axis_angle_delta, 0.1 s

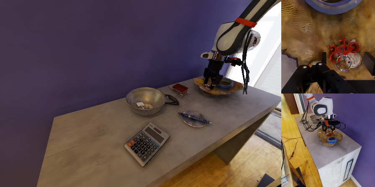R 548 21 35, 0 0 -100, -88 48 0, 65. Camera 221 715 382, 74 -41 -53, -50 -86 -2

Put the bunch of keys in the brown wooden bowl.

gripper: 7.3
